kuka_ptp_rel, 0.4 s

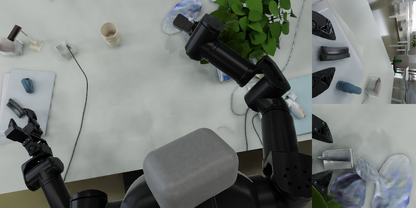R joints -61 -21 63 -72 -8 86 37, 563 -218 77, 20 -9 -98, 69 -69 21, 59. L joints 19 21 27 -92 34 13 12, 403 627 57, 75 52 -40, 57 -82 0, 60. Camera 156 48 1130, 17 -3 -98, -18 -98 0

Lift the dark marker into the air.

R: GRIP(60.3)
L: PTP_REL {A1 0.75, A2 -0.08, A3 0.37, A4 -1.45, A5 0.35, A6 0.71, A7 0.40}
L: GRIP(60.7)
